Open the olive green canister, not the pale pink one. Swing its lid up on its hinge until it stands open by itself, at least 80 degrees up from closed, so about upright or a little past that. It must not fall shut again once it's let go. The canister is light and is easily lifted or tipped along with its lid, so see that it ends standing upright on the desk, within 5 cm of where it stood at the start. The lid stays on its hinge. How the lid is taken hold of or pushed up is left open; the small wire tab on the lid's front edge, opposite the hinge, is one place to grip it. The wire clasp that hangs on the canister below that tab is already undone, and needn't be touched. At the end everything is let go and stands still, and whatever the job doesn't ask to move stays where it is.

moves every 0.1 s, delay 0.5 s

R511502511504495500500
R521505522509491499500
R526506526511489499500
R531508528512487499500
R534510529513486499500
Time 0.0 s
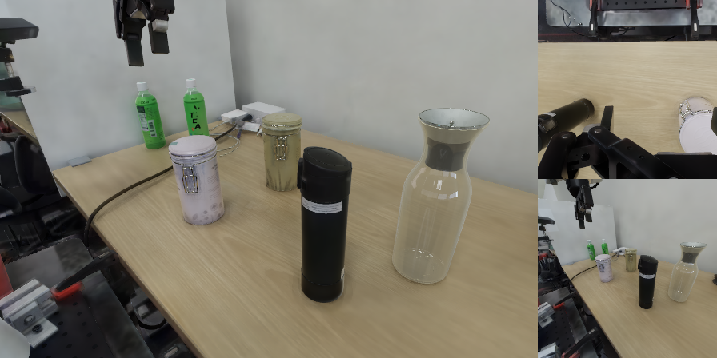C527 R455516373502595469433524570088e391423296

R531509527512487499500
R532511528512486499500
R533511530513485499500
R529511528512487499500
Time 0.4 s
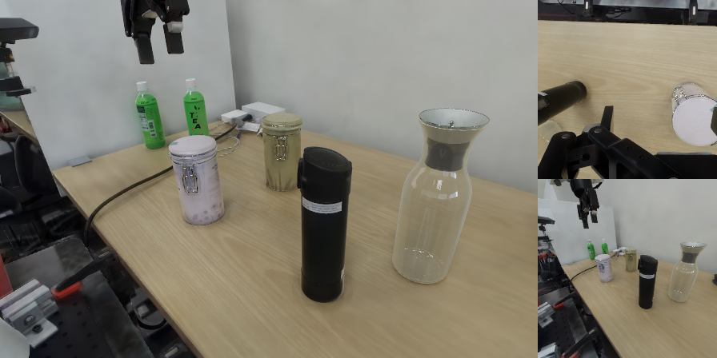C527 R460517379505597476429520567088e392423296

R528512530513486499500
R528514533514486500500
R523513530513487500500
R525515531514486500500
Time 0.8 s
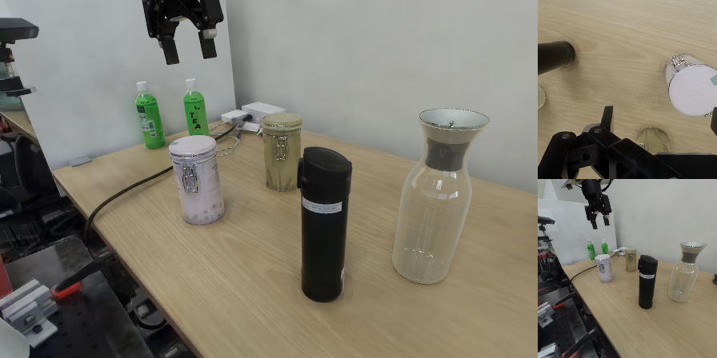C527 R469519387509599489421513559088e396422299

R527516532514485500500
R524515530513487500500
R526518530513487500500
R527519532514486499500
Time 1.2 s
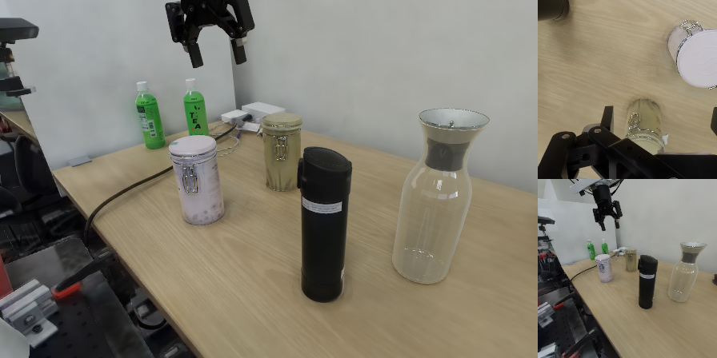C527 R479523395512599503413509549088e401421302

R525517530513487499500
R527520530513487499500
R526520530513487499500
R526519530512488498500
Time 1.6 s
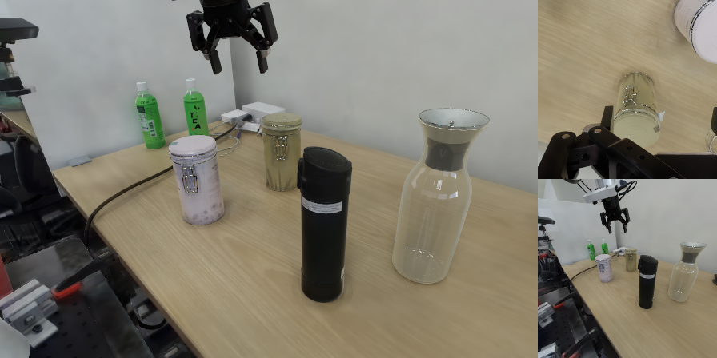C527 R487528403511598517407504538088e408421307

R521514524509491498500
R518512521507493498500
R515510519507494498500
R514508517507494498500
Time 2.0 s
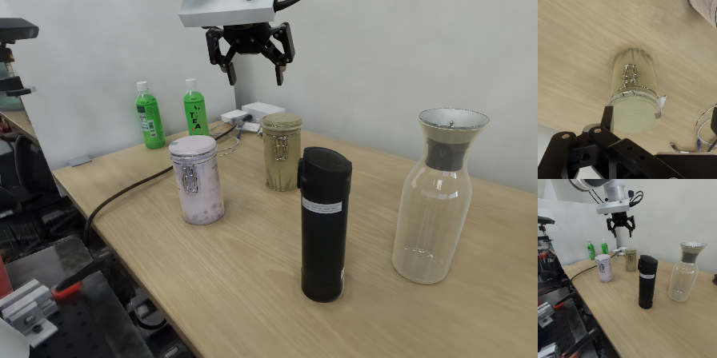C527 R493534410508595531403500525088e415421313

R514508514507494498500
R513507513506495498500
R513506512505496498500
R512505511504497498500
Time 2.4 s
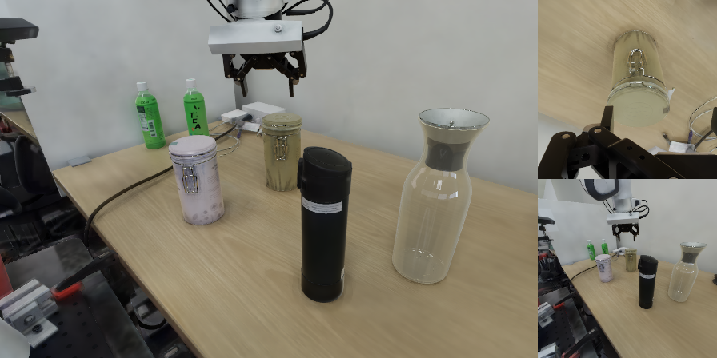C527 R498540415505591540401499516088e421423319

R512504511504497498500
R512504510505497498500
R511502509504498498500
R511500507503499498500
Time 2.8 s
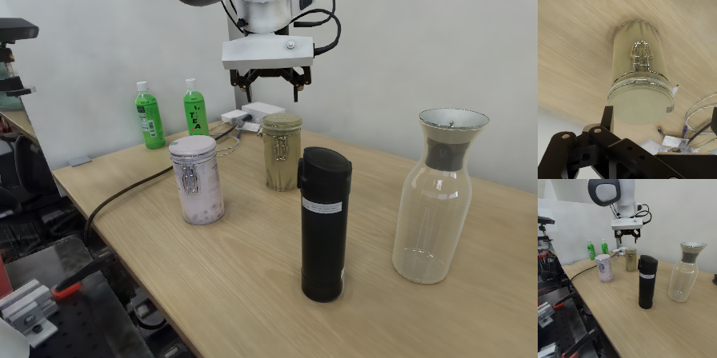C527 R499543417503589545400498510088e424424323

R510498505
R509497504
R508496504
R508496504
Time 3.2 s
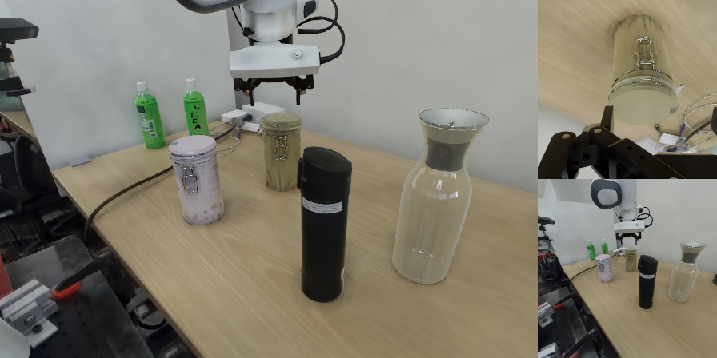C527 R500546419502588548400499506088e426425326

R507497503
R505499502
R503500501
R501501500
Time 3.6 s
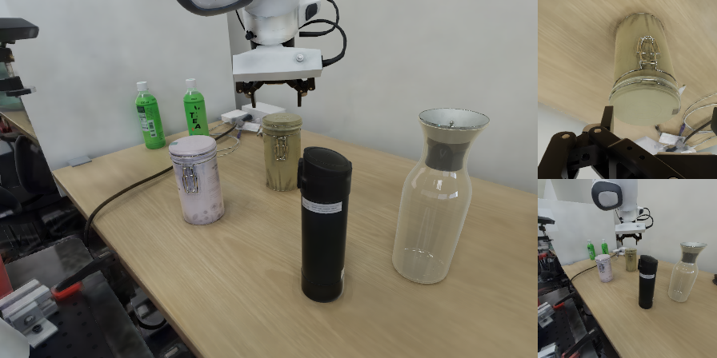C527 R501546420502587549400499506088e427426327

hold
hold
hold
hold
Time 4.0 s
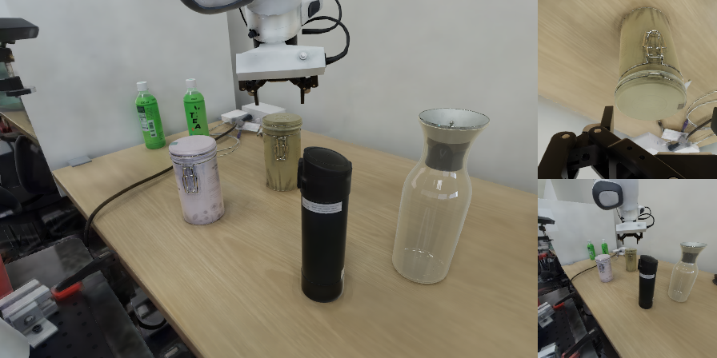C527 R503545421503587550400500506088e427426327

R499509496500500501460
R498517493500500501460
R498522490500500500460
R498521490499500500477
R497519493498500500489
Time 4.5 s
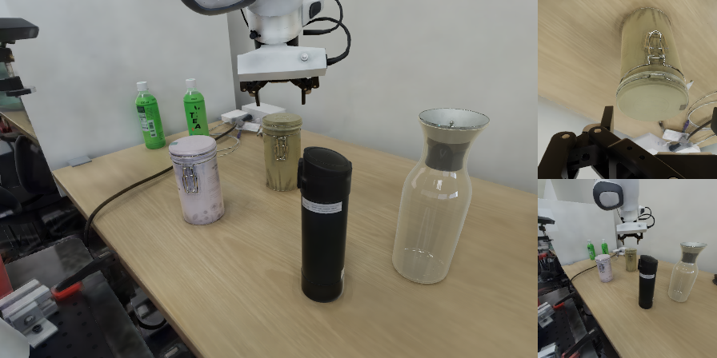C527 R503546421503587550400500506088e427426327

R496516496
R495513498
R496512500
R496511500
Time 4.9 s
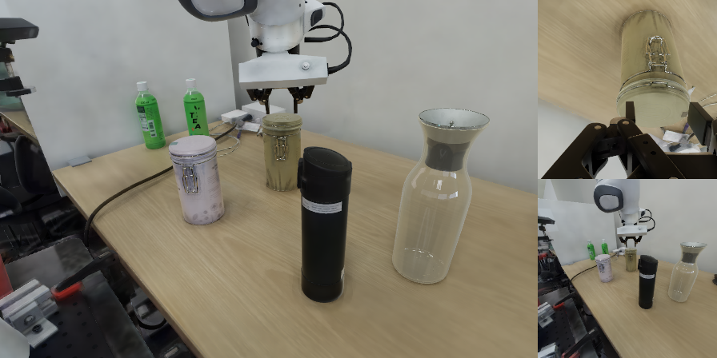C527 R504549420503586551400500506049e428427328

R497508500
R498507501
R499506503
R499505503
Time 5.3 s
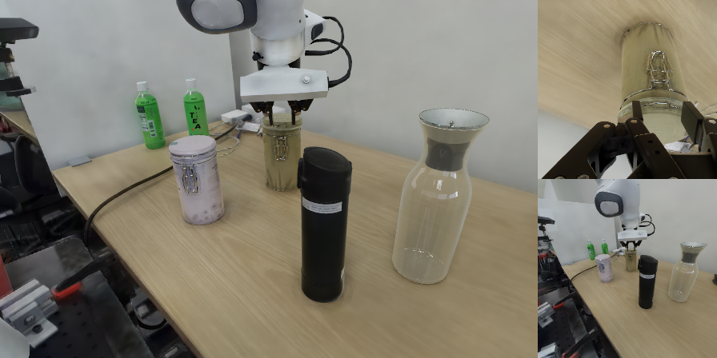C527 R503554419503587550400500506041e430428331

R499504503
R500503503
R500501502
R500500502
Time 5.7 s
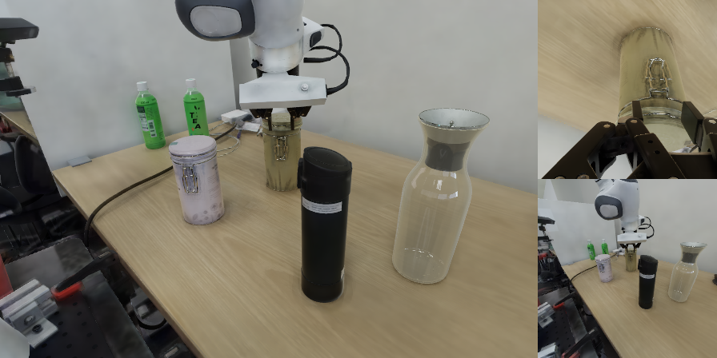C527 R503556419503587549400500506041e431429332

hold
hold
hold
hold
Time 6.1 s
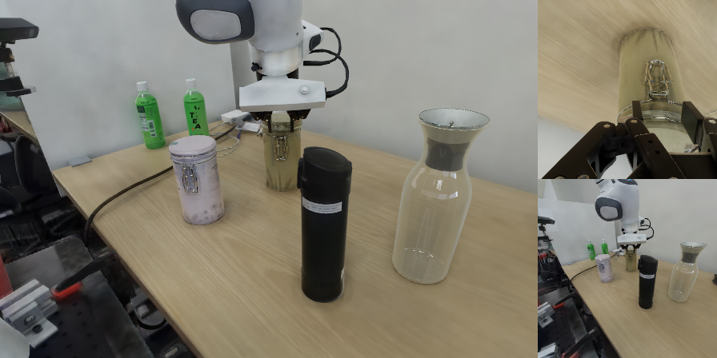C527 R503558419503587549400500506041e431429333

hold
hold
hold
R500500500500500500460
R500500500500500500460
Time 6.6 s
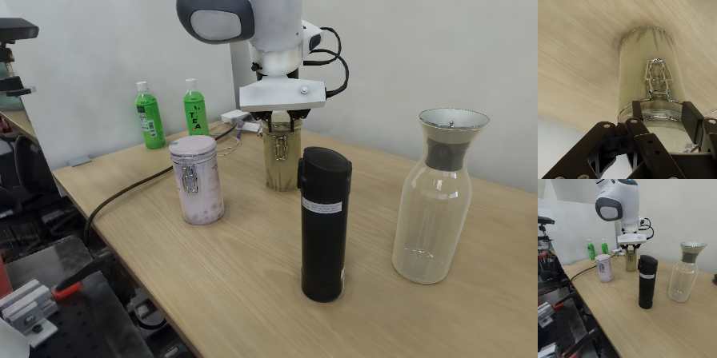C527 R503558419503587549400500506041e432429333

R500500500500500500461
R500500500500500500477
R500500500500500500477
R500500500500500500478
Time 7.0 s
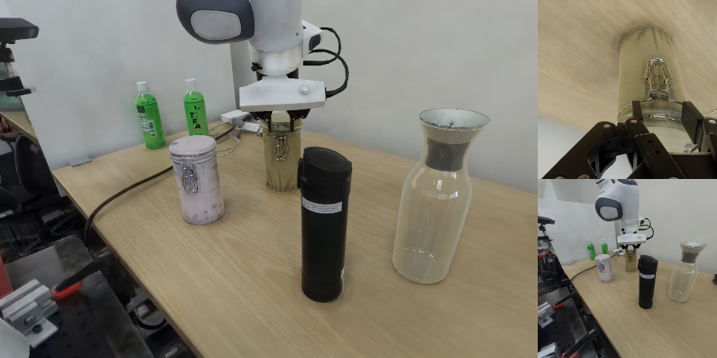C527 R503558419503587549400500506040e432429333

hold
hold
hold
hold
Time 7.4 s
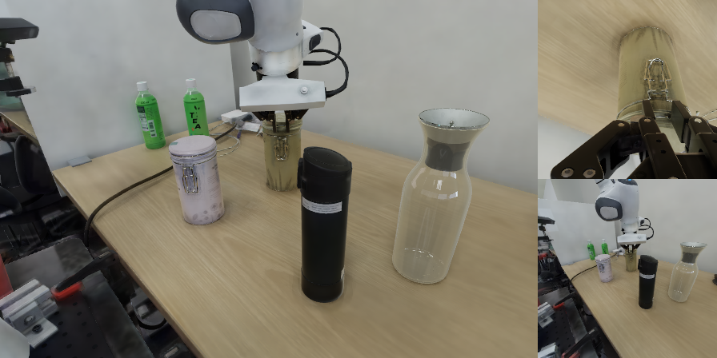C527 R503558419503587549400500506023e432429333

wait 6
R500498500499500500490
R500497500497500500490
R500494500495500500490
R500492500493500500490
R500489500492499501490
R499487500491498501490
R499486499489496501490
R498485499488495502490
R498484498488495502490
R497484498488495501490
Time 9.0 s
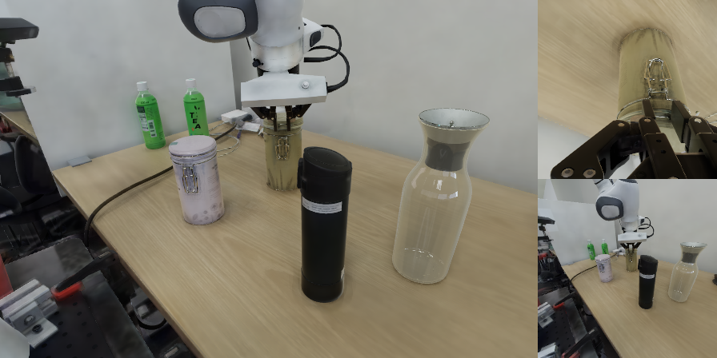C527 R503557420503589546400501505023e432429333

R497484498487496501490
R498484499487496500490
R498484500486496500490
R499485500486496500490
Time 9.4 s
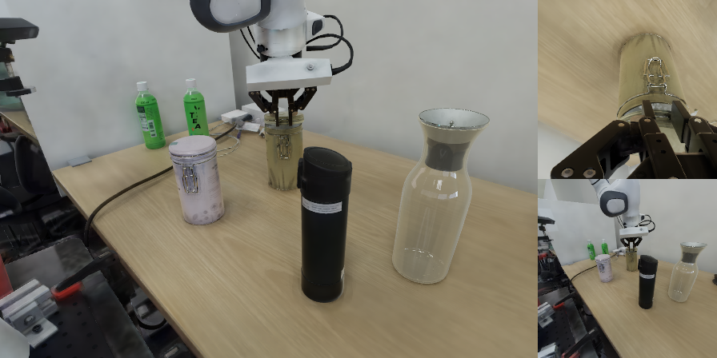C527 R504554421501593538400501501023e431429333

R500486500486496500490
R502488500486496499490
R503489500485496498490
R504489501485496498490
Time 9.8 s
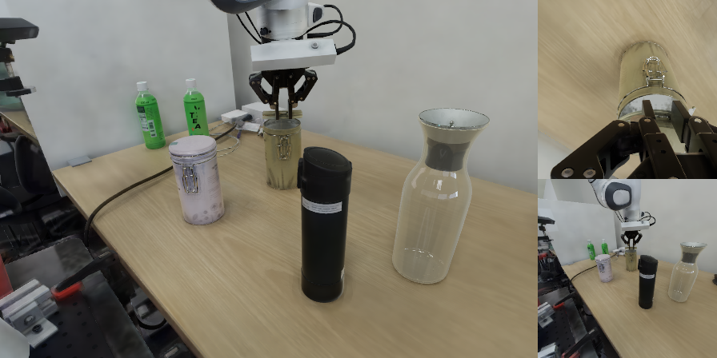C527 R504551421499596528400501494023e431429333

R504489501484497497490
R504489501484497497490
R504489500484497496490
R504489500485497496490
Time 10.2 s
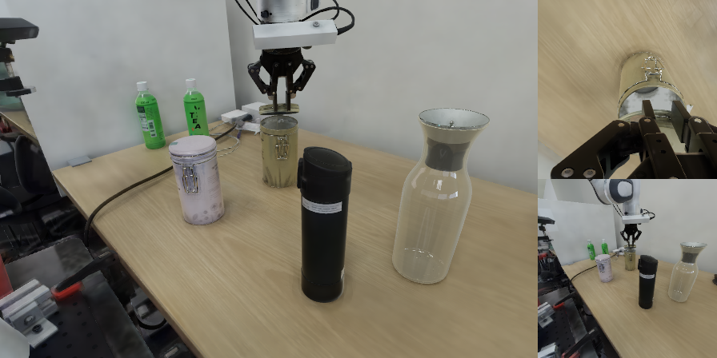C527 R503547423497598518401500488023e431430335

R505489500485497495490
R505488499484497495490
R505487499484497495490
R505487500484497494490
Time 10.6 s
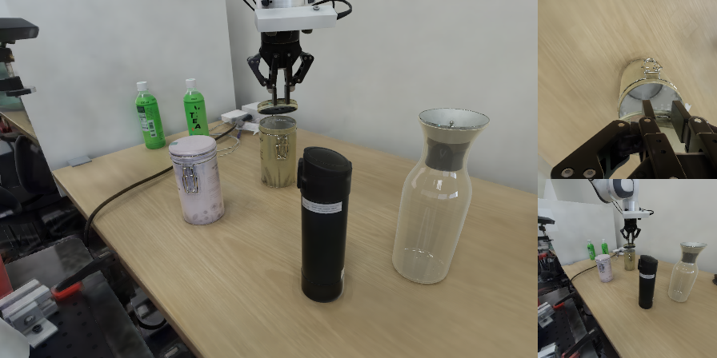C527 R503544425498600506402499482023e432431338

R506488500484497493490
R506488500484497493490
R506488500484497493490
R506487500484497492490
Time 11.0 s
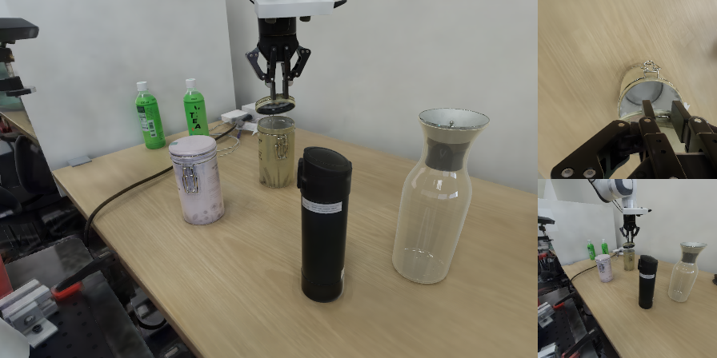C527 R503542427499600495403498476023e432434342

R506487500485497492490
R505487500485498491490
R505487500485498491490
R505486500484498490490
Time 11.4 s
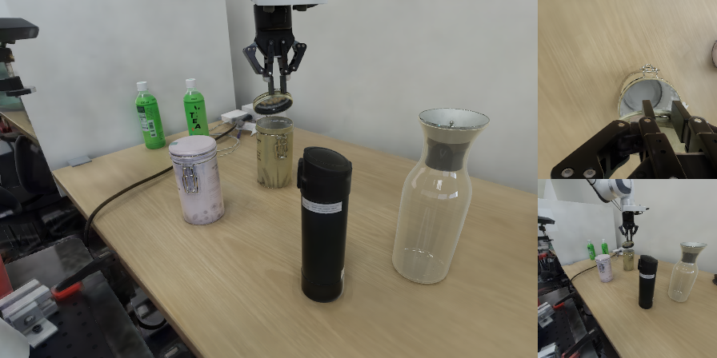C527 R502540429502599484405497470023e433437347

R505486501484497490490
R505487501485497489490
R505487501485497489490
R505487501485497489490
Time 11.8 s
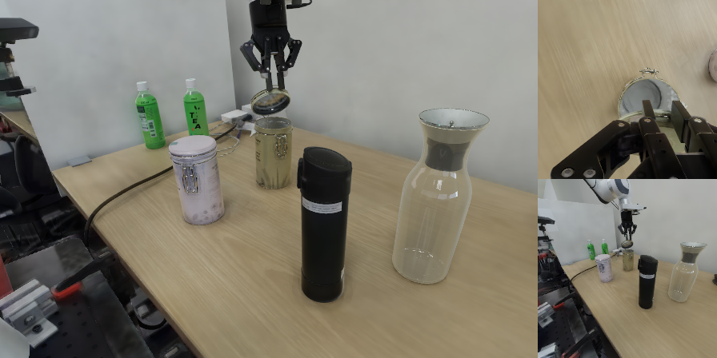C527 R501539431507596474407497464022e433440352

R505487500485498489490
R504487501485498488490
R505487501485499488490
R505487502486500488490
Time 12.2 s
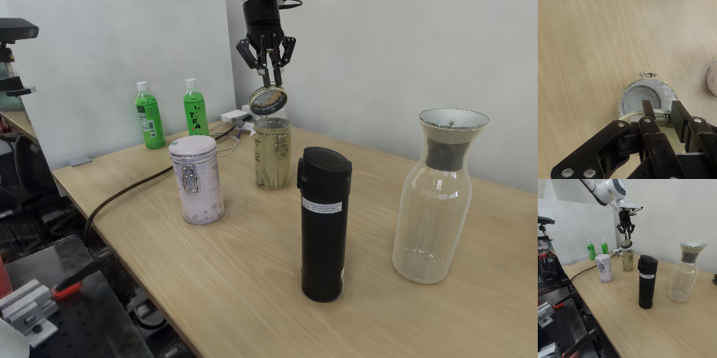C527 R500537434512593464409496459022e432444357

R505488503486502488490
R506488503487502488490
R507489501489503489490
R507489501490503489490
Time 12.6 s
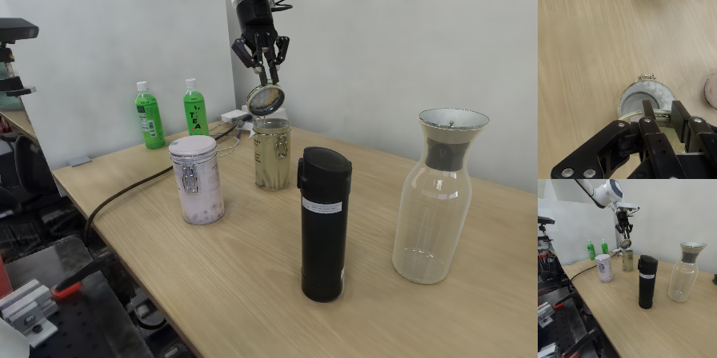C527 R498536436519588456411496455022e431449363

R508489500490502489490
R508490500490502489490
R508490500491502489490
R508490499492502490490
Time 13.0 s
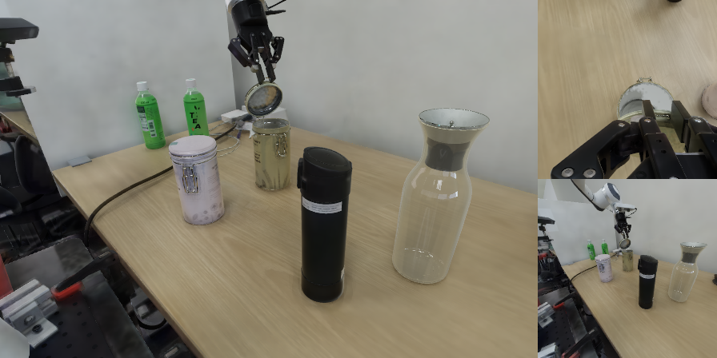C527 R497535438523582448412495453022e431455368

R509491498493501490490
R509491497495501491490
R510491496495501491490
R510491495496501492490
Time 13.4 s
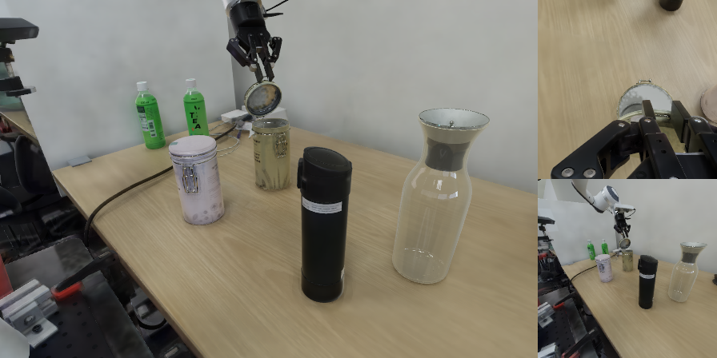C527 R496535439525578443411495454022e430461372

R510491495496501492490
R508492496497501493490
R504493498498501495490
R502493498499501496490
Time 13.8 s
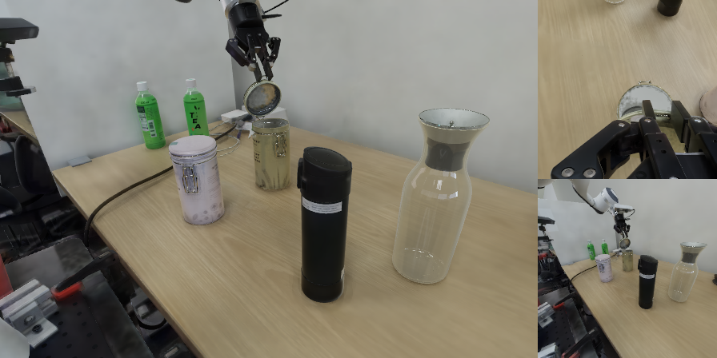C527 R495534440526576441411495455022e430465374

R501493498499501497490
R500494499
R500495499
R499497500
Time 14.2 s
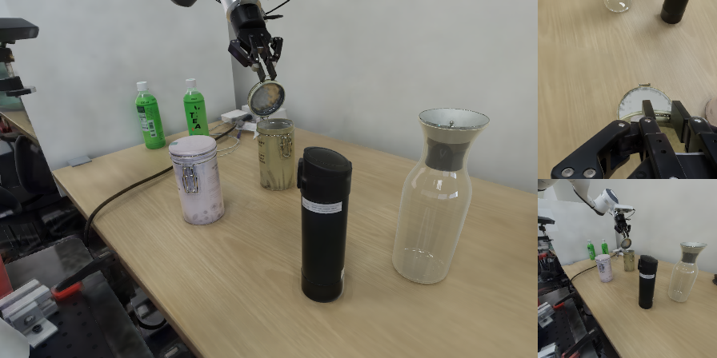C527 R498534439529573439411497455022e430466375

hold
hold
hold
hold
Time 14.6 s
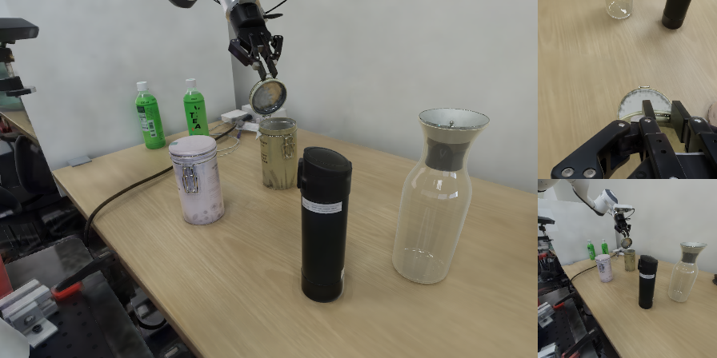C527 R498533439531572437411499455022e430467375

hold
R499500500500500500538
R499500499500500500538
R500500499500500500538
R500500499500500500526
R500500499500500500514
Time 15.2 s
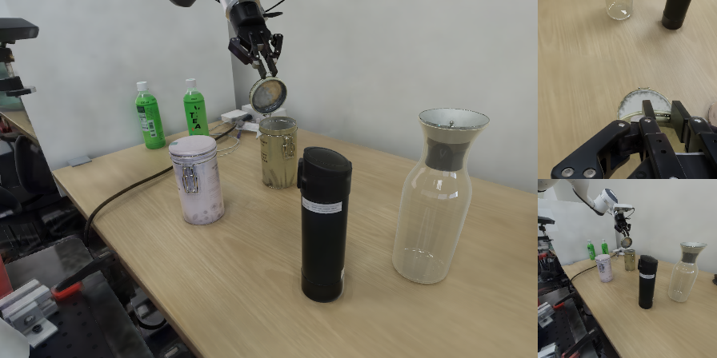C527 R498532439531572437410500455022e429467375

hold
hold
hold
hold
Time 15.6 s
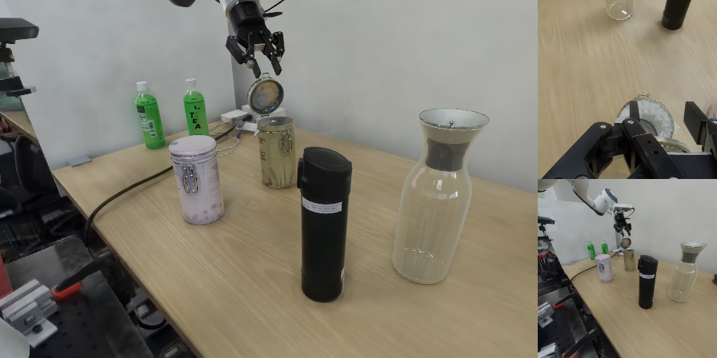C527 R498532439531572437411500455052e429467375

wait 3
R500500498502500502518
R501499497505500503518
R502501494508500505516
R504504491512500507500
R503510488515501509500
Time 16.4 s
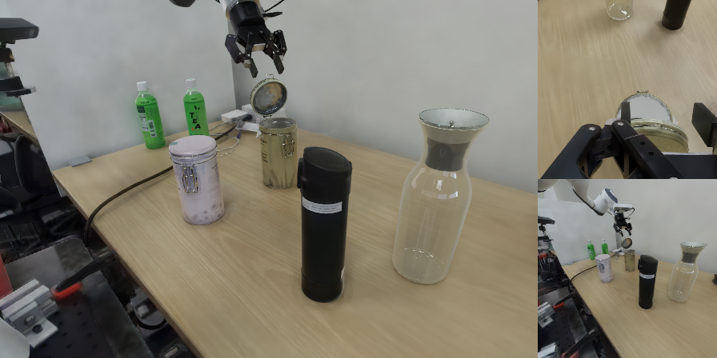C527 R498532439531571437410500455060e429467375

R500516485517501511500
R497520485518501512500
R494522486518501512500
R492522489517501511500
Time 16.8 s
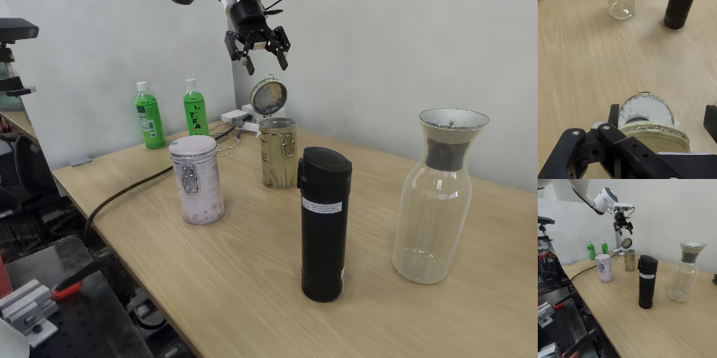C527 R499531439531573439411501455078e429464374

R490521492517501511500
R490517496515501510500
R490513499513501509500
R491508501511500507500
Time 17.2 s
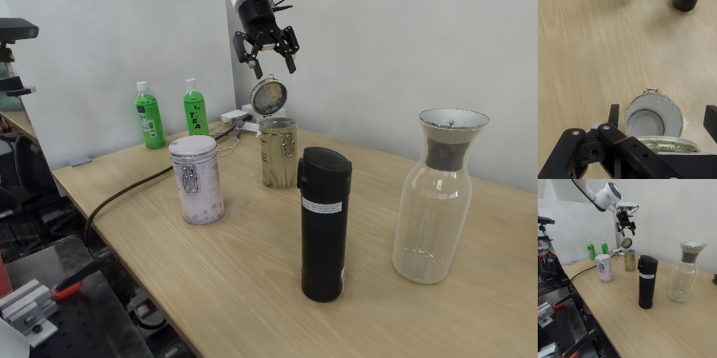C527 R503534436527582450411501454078e431453366

R492504503509499506500
R493502504507499505460
R494502504505499505460
R495502505504499505460
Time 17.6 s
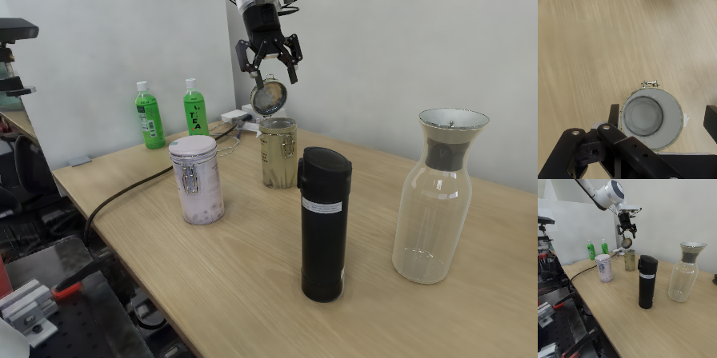C527 R503540433520590461410501456078e432446359

R496502505504499505471
R498501504504499504487
R499500502503499502495
hold
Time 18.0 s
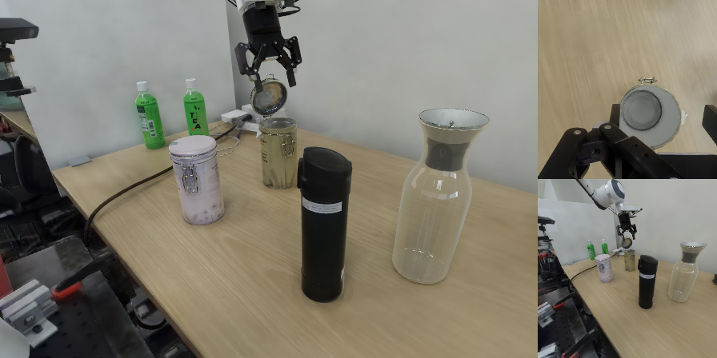C527 R502541432518592465410502456067e432443356

hold
R498500500
hold
hold
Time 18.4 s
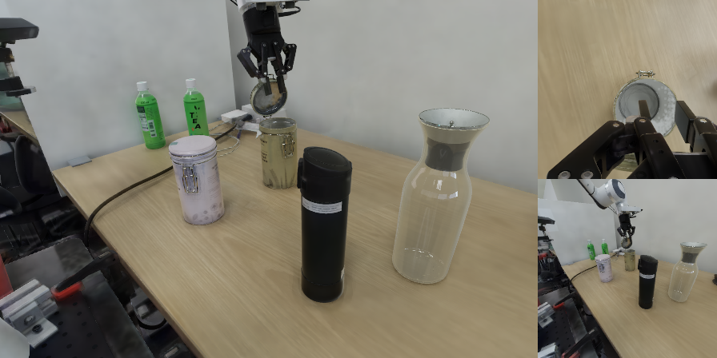C527 R501541433515594469410500456029e432443355

hold
hold
R500499503
R498497506
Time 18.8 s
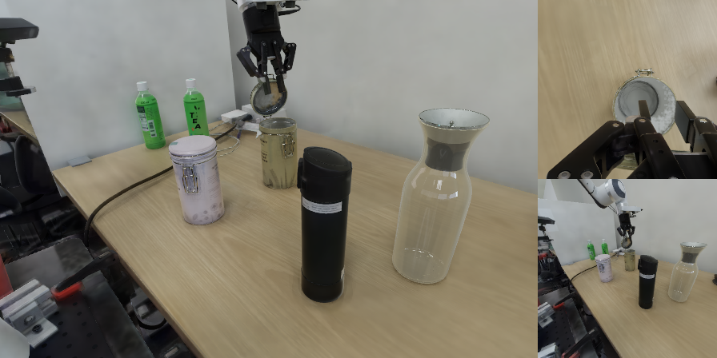C527 R501541433515594470411500455030e432442354

R495494512
R493492518
R491490522
R490490525
R490493525498502500500
R491497525497503499500
R494501523497503499500
R495504522497503499500
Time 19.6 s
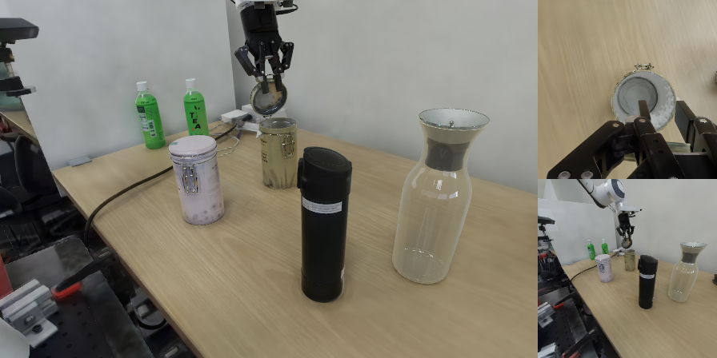C527 R499540435515595471411500454030e432442355

R497504518497503499500
R499504514497504499500
R501502508497504499500
R503501503497504499500
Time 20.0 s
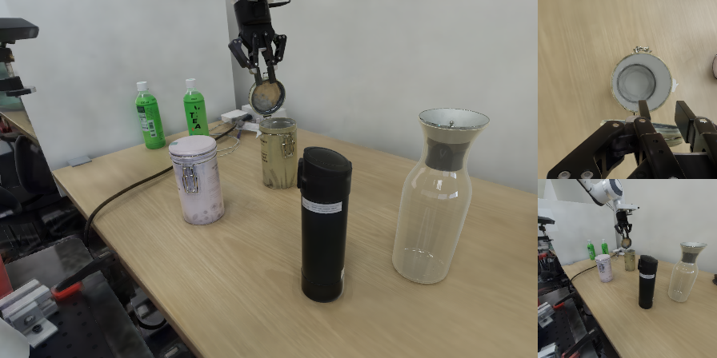C527 R496537440515595472412500453030e431443356

R505493497498503499515
R508487493499503499515
R507471494499503500540
R506457495500503500531
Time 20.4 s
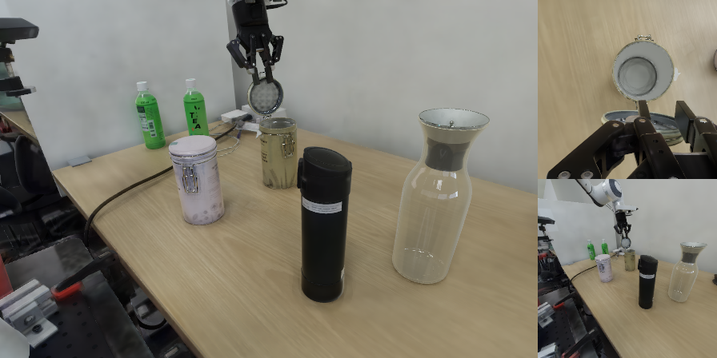C527 R494538444515595472412500453030e431445359

R501441500500502501540
R497430507501501501527
R496447507500501501514
R497468506
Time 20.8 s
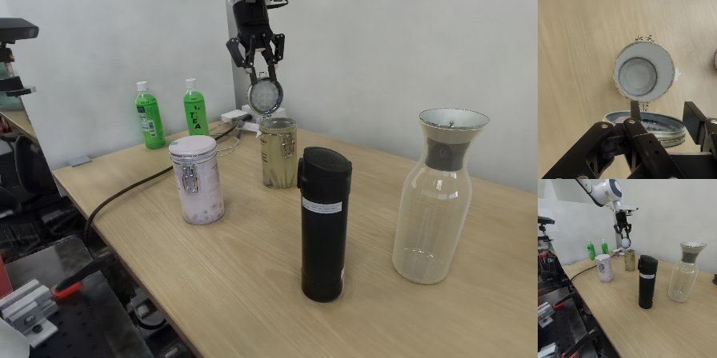C527 R495537444515595472411500453045e432445358

R499489504
R500501503497501501500
R501503502497501501500
R502502504
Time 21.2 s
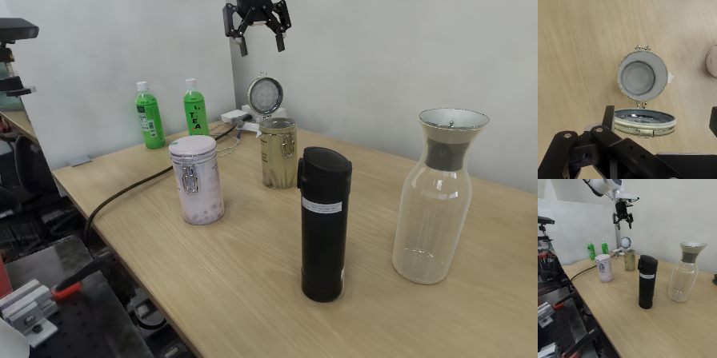C527 R496521443515595473411501455086e431443356

R502500505
R502498505
R501497503
R501497501
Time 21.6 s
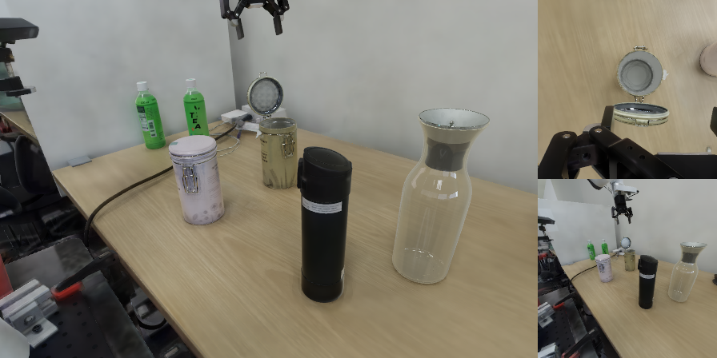C527 R495516443514595473411501455087e431442355

R500498499
R500499498
R500500498
R500500498
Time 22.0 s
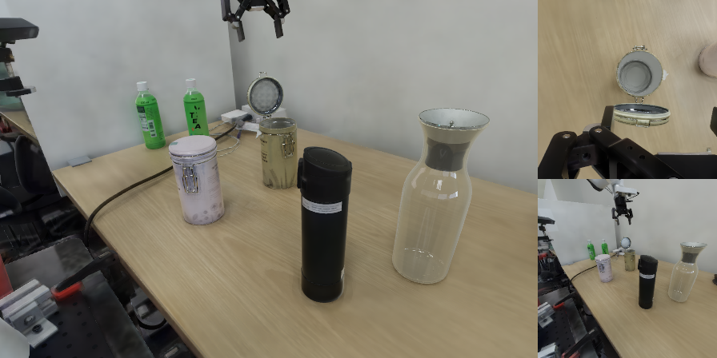C527 R495517445514595472410499456087e432444357

R500500498
R499500498
R499500498
R499500498
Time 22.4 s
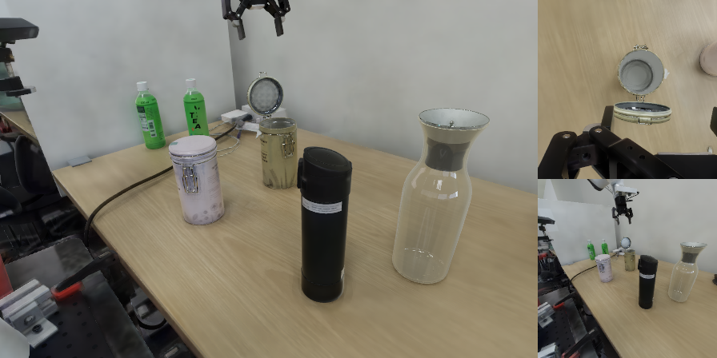C527 R495516445514595472410500456087e432445358

R499500498
R499500498
R499500498
R499500498
R499500498
R499500498
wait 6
R500501502
R500501502
R501501502
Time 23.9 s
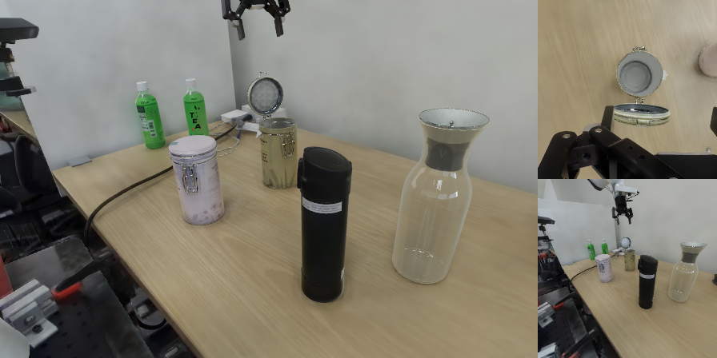C527 R495516444513595472410499456087e432444357

R501501502
R501501502
hold
hold
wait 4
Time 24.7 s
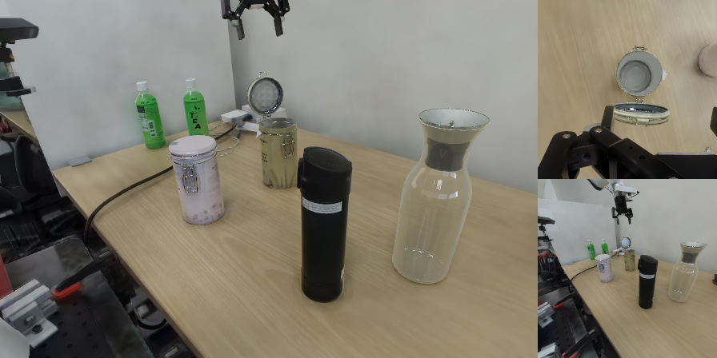C527 R495516444513595472410499456087e432444357

hold
